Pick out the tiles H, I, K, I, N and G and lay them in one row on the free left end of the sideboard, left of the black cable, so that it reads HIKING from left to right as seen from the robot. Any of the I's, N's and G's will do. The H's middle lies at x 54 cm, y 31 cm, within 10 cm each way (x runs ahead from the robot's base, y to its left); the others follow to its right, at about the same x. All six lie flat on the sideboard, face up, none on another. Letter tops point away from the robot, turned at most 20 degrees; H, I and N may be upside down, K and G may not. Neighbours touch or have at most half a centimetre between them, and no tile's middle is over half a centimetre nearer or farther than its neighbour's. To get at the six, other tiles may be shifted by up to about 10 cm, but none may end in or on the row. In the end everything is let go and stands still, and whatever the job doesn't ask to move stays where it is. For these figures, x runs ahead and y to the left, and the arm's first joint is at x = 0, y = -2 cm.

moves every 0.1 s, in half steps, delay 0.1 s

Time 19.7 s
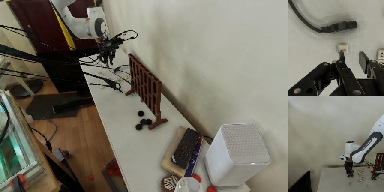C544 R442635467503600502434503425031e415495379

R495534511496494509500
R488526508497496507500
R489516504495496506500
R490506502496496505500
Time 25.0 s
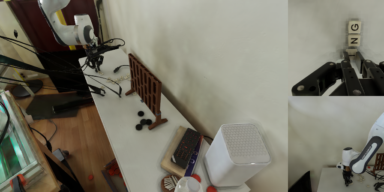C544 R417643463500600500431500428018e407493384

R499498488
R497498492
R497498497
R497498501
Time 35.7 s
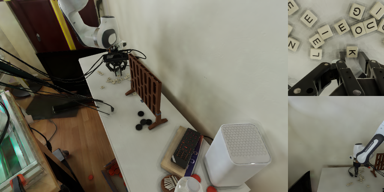C544 R455642449500600500401500484031e419495375

R510462483499538502500
R513466471498560504500
R519472458498584504493
R520476452497596503493
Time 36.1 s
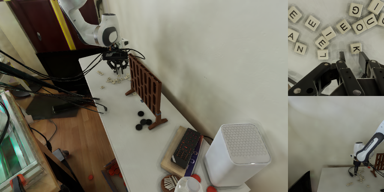C544 R458640449501600501400501503031e418493375

R520478452497604503493
R518478455499608502500
R516480459499604502500
R515480461499598502500
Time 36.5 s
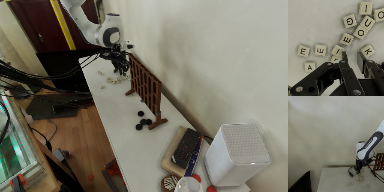C544 R464639443500600500418501557023e417492375

R508488468502574501500
R500494476502550501500
R494500484502528501500
R492504490501516503500
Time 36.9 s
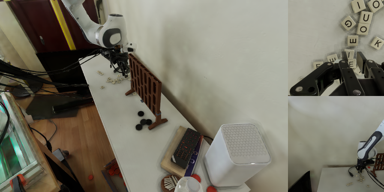C544 R467639440501600499438501578023e416491376

R493506497501508503500
R494508499
R494510499
R496510500
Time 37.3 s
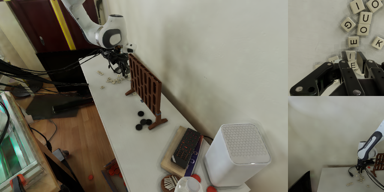C544 R467640440500600499441501581023e416491376

R497508501
R497504503
R497504503
R497502503
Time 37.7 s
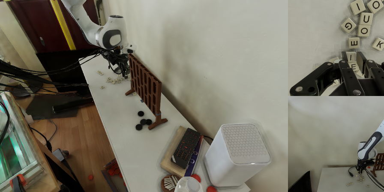C544 R467640440500600499441501581023e416492376

R497502501
hold
hold
hold
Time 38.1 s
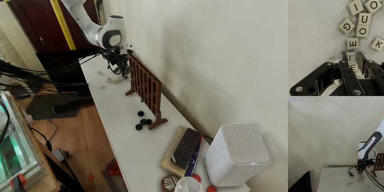C544 R466640440499600500443500582023e416492376

hold
R502506501
R501510503
R501512503
R501512503
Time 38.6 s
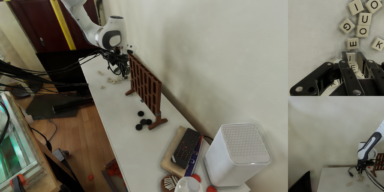C544 R466641440499600500443500582023e416492377

R502510501
R502508501
R502504501
hold
